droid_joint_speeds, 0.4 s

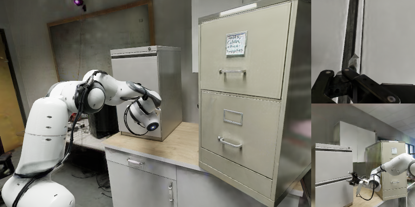R joints 5 20 -2 -105 134 112 -69, 772 196 365, 63 69 34, -44 -3 90, 88. Camera -171 -562 602, 80 54 -24, 55 -83 -6

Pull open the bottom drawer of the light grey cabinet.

[0.00, 0.11, 0.00, 0.16, -0.01, 0.04, 0.04, 0.00]
